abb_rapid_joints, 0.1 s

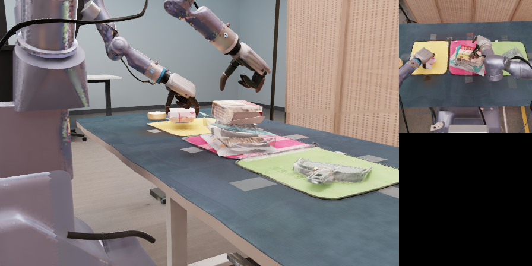R joints 77 -86 39 -92 24 69 -54, 495 -25 162, 11 80 -58, 98 -18 -7, 97, tips -44 66 134, -52 153 134, -60 80 103, -62 71 73, -74 69 56. L joints -48 -71 -8 -86 47 34 48, 457 272 48, -3 -4 -100, 92 -40 -1, 78, tips 3 71 138, 16 138 151, 30 78 108, 41 74 87, 54 72 71. Camera -102 -858 246, 48 85 -20, 87 -49 0
T_ROB_R: MoveAbsJ [77.2,-85.9,38.7,-91.6,23.6,69.5,-54.3], vmax, fine, tool0;
T_ROB_R: g_MoveTo 97.0;
T_ROB_R: Set_thumb [-43.5,66.1,133.5];
T_ROB_R: Set_index [-52.2,153.1,133.9];
T_ROB_R: Set_middle [-59.5,80.5,103.1];
T_ROB_R: Set_ring [-62.3,70.7,73.2];
T_ROB_R: Set_little [-74.3,68.9,55.7];
T_ROB_L: MoveAbsJ [-48.2,-71.5,-7.9,-86.1,47.1,34.3,47.6], vmax, fine, tool0;
T_ROB_L: g_MoveTo 78.1;
T_ROB_L: Set_thumb [3.4,70.9,138.0];
T_ROB_L: Set_index [15.5,138.3,150.7];
T_ROB_L: Set_middle [29.7,78.3,108.1];
T_ROB_L: Set_ring [41.4,73.5,87.2];
T_ROB_L: Set_little [54.4,71.7,70.7];

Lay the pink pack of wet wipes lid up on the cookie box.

T_ROB_R: g_MoveTo 103.0;
T_ROB_R: Set_thumb [-43.5,66.2,133.5];
T_ROB_L: MoveAbsJ [-48.8,-69.9,-8.0,-87.2,46.4,34.5,48.0], vmax, fine, tool0;
T_ROB_L: g_MoveTo 31.8;
T_ROB_L: Set_thumb [3.5,70.5,138.2];
T_ROB_L: Set_index [15.4,139.1,150.7];
